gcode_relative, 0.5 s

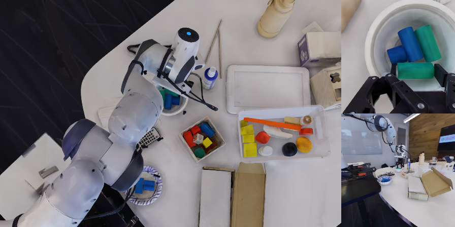R 641 183 42, -31 -13 -94, -40 92 0, 67. Camera 404 -88 1428, 12 14 -98, 76 -64 0

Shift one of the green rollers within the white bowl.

G91 G1 X-0.2 Y0.2 Z-0.4 A0.0 B0.0 C0.0 S67.0
